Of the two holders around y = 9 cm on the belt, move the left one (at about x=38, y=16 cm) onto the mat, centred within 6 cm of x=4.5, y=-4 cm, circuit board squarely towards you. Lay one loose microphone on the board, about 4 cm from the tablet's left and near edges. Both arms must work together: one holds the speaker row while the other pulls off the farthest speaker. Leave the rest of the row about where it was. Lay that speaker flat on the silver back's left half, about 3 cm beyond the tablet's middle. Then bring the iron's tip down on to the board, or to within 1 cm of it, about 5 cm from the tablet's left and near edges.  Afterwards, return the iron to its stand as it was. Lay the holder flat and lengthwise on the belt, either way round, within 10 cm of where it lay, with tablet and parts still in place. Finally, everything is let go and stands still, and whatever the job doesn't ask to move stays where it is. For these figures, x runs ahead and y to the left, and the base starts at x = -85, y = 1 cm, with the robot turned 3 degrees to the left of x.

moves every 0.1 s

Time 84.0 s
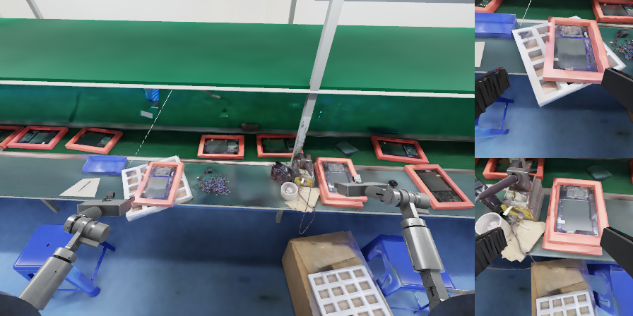C546 R627711410501571570600497502096e631667277 L369718398502566575600499498096e364670259 E500547

R492491496498498499500 L511495492498502500500 B500500501
R485483492495496499500 L521491485497503501500
R475471488492494498500 L534485477496505502500
R467462484491492497500 L544481469494507502500
R462456483490490497500 L549478466493508502500
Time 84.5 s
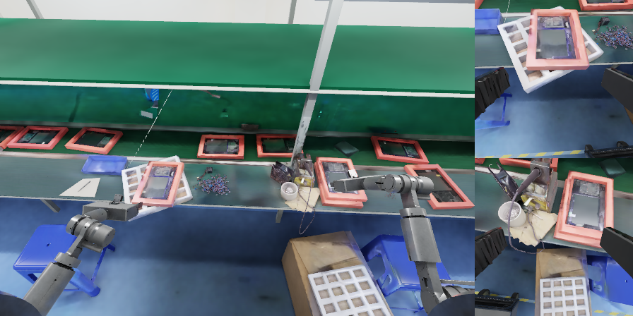C546 R615698403496581559599495513096e628666284 L386711385506572569599501490096e368670254 E500547

R461454483489490497500 L551477466493508501500
R460452482489490497500 L553477464493508501500
R460452482489490497500 L553477464493508502500
R460452483489490497500 L552477466493508502500
R459452482489490498500 L553476465493508502500
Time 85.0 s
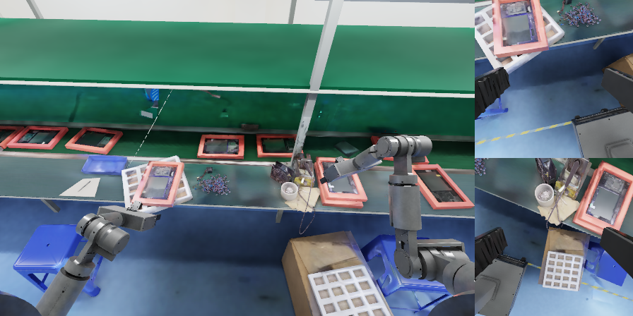C546 R595676392492592539595495532096e618658304 L411700367512581557597503476096e379670253 E500547

R460451483490490498500 L552476465493508502500
R460452482489490497500 L553476465493508501500
R461455483489490497500 L553475465493508501500
R463457484490490497500 L553475465492508502500
R472467487493493498500 L551477467493508502500
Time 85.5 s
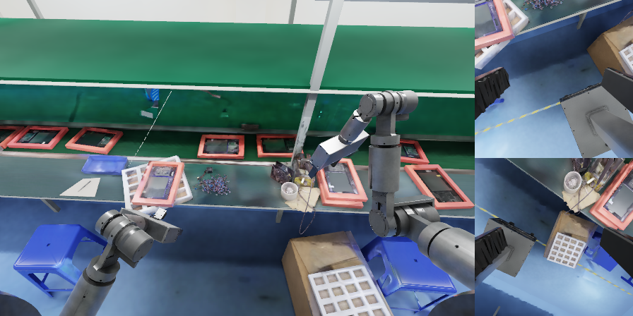C546 R574652382492598516587499549096e602641326 L438688347516589542592502462096e400667255 E500547

R479475492495495499500 L549478468494507501500e526492515
R490488496498497500500 L537483476495505501500e514495517
R498496500 L526486484497504501500
L514493492
L504498499e499500504
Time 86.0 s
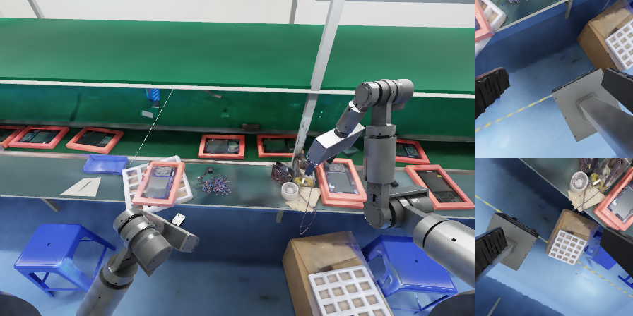C546 R569646379492599512585500553096e597635329 L456680335517593533589500453096e410663260 E500547

Le496501504
hold
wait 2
B504503497
B507507494
B511510492
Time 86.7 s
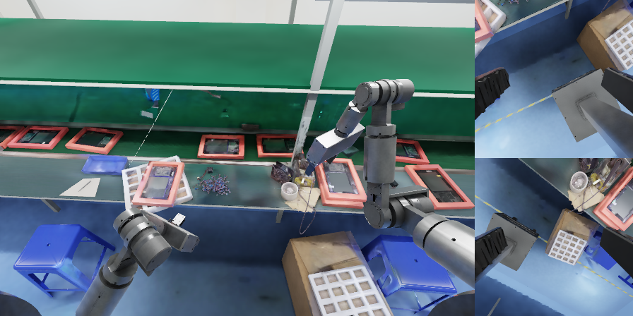C546 R569646379492599512585500553096e598635329 L455680335517593533589500454096e409663261 E500547

B514513490
B516514489
B516515489
B516515489
B516515488
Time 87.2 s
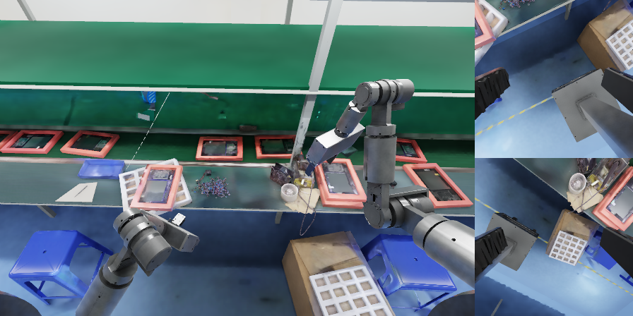C546 R571645382492599512584500554096e599634332 L457679336517593533589500454096e412662262 E500547

B516515488
B516515488
B517515488
B517515488
B517515488
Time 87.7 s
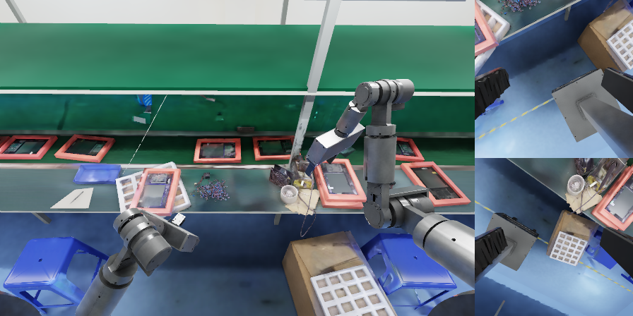C546 R570643382492599512584500555096e599632332 L457677335517593533589500455096e411660261 E500547

B516515488
B516515487
B516515487
B516515488
B516515488
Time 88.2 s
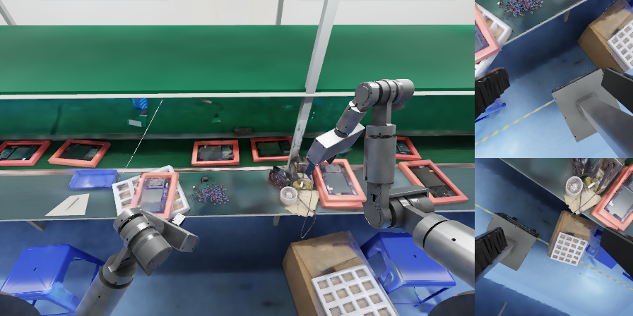C546 R575649377492599512585500553096e603638327 L461682333517593533588500453096e414666260 E500547

B517515488
B517515488
B517515487
B516515488
B516515488
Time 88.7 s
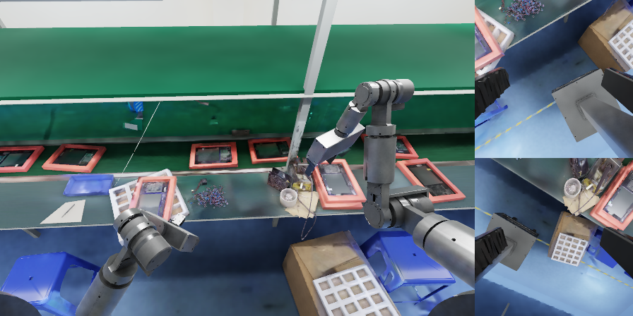C546 R570649381492599512584500554096e599638331 L457683335517593533589500455096e411666261 E500547

B516515488
B516515488
B516515487
B516515487
B516515487
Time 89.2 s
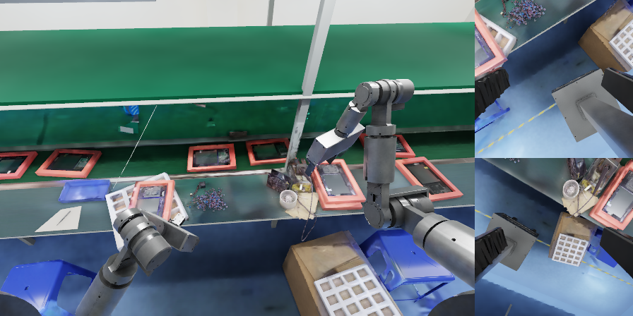C546 R570641379492599512584500554096e599630329 L457675334517593533589500454096e411659260 E500547

B516515488
B516515488
B517515488
B517515488
B517515488
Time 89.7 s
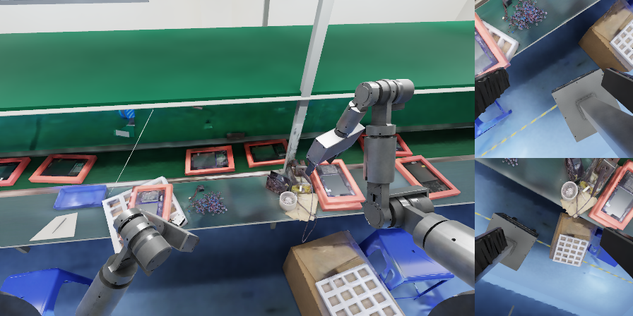C546 R573647380492599512584500554096e601637330 L459681335517593533589500454096e413665261 E500547

B516516488
B516516488
B516516488
B516515488
B516515488
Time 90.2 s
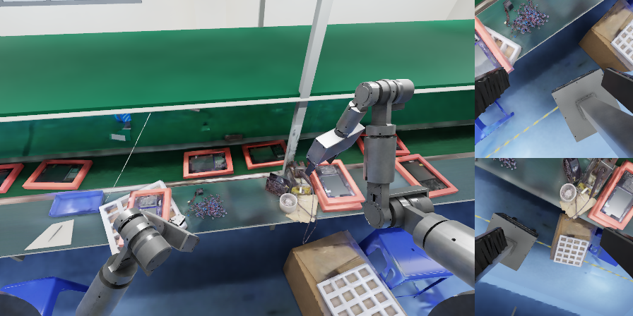C546 R576648376492599512584500555096e605637326 L463681329517593533589500455096e417665255 E500547

B516515487
B516515487
B516515487
B516515488
B516515488
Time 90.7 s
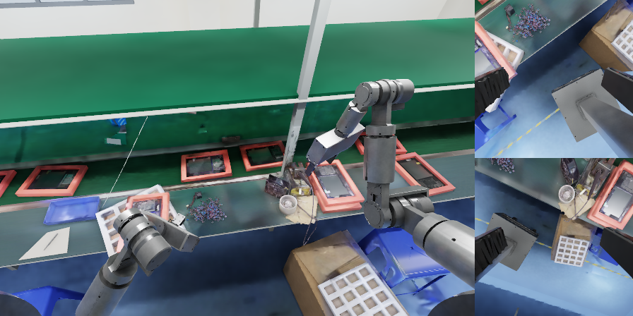C546 R569646380492599512584500554096e598635330 L455679335517593533589500454096e410663261 E500547

B516515488
B516515488
B516515488
B516516488
B517516488
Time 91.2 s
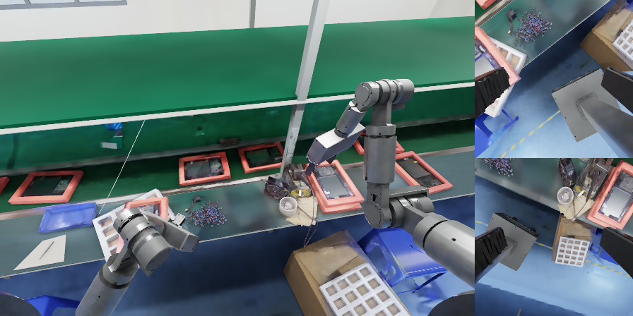C545 R571645381492599512585500553096e599634331 L457678337517593533588500453096e411662263 E500547

B517516488
B517515488
B516515487
B516515487
B516515487
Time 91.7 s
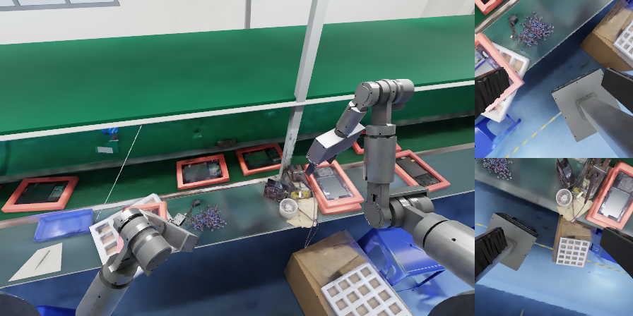C546 R569647379492599512584500555096e598636329 L456680333517593533589500455096e411664258 E500547

B516515488
B516515488
B516515488
B516516488
B516516488
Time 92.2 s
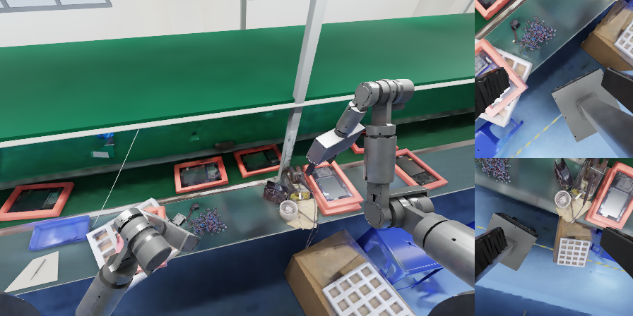C546 R569645381492599512583500555096e599634331 L457679334517593534590500456096e412662259 E500547

B516516488
B516516488
B516515487
B516515487
B516515487
